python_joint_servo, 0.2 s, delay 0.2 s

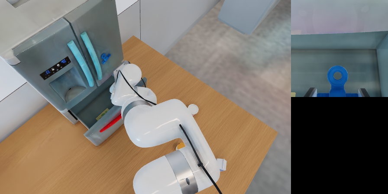R joints -16 18 -10 64 28 28 -48, 546 -240 129, 38 1 -92, 1 -100 -1, 49. Camera 158 -2 952, 29 -33 -90, -74 -68 1
arm.servo_j([-0.277, 0.321, -0.178, 1.113, 0.497, 0.490, -0.846])
arm.gripper.move(0.049)

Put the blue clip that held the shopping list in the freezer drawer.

arm.servo_j([-0.226, 0.414, -0.238, 1.181, 0.371, 0.580, -0.729])
arm.gripper.move(0.006)
